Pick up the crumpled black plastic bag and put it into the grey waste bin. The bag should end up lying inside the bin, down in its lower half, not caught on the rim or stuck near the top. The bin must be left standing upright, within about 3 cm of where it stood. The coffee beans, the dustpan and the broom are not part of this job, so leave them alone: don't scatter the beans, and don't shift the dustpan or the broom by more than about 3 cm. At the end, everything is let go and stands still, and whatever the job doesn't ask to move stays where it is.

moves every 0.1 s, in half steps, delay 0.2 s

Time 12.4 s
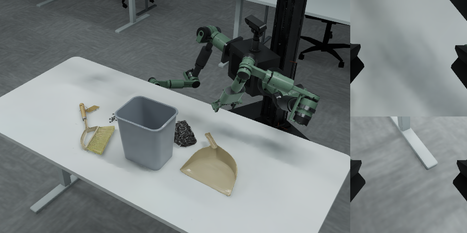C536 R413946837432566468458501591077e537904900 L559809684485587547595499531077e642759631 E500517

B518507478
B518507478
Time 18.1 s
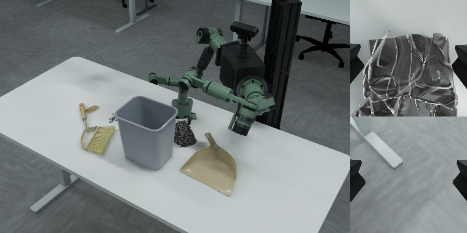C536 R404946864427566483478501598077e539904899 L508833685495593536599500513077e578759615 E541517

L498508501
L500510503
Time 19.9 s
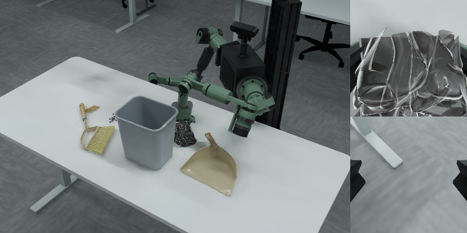C536 R404946864427566483478501598077e539904899 L508837685496593536599500513068e577760615 E541517

L500500500500500500495
L500500500500500500507
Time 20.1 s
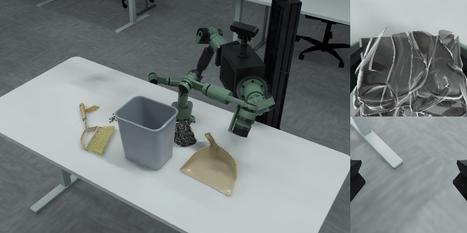C536 R404946864427566483478501598077e539904899 L508837685496593536599500513068e577760615 E541517

hold
hold
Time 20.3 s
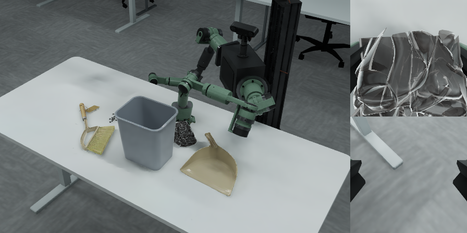C536 R404946864427566483478501598077e539904899 L508837685496593536599500513068e577760615 E541517

hold
L500488500
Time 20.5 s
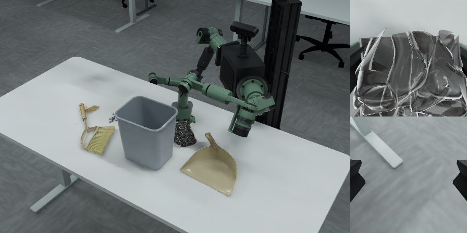C536 R404946864427566483478501598077e539904899 L508837685496593536599500513068e577760615 E541517

L500476500
L500472500
L500472500
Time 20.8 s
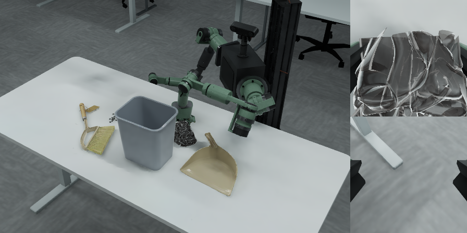C536 R404946864427566483478501598077e539904899 L508835685496593536599499513068e578759615 E541517

L500472500
L500484500
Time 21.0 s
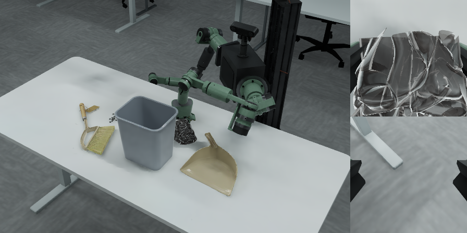C536 R404946864427566483478501598077e539904899 L508832685496593536599499513068e578758616 E541517

L498496501
L500498500
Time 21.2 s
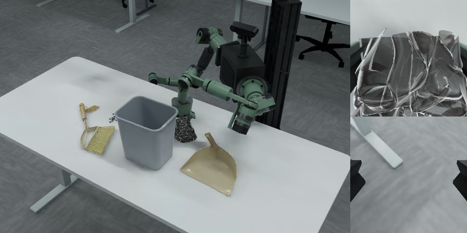C536 R404946864427566483478501598077e539904899 L508830685496593536599500513068e578757616 E541517

hold
hold
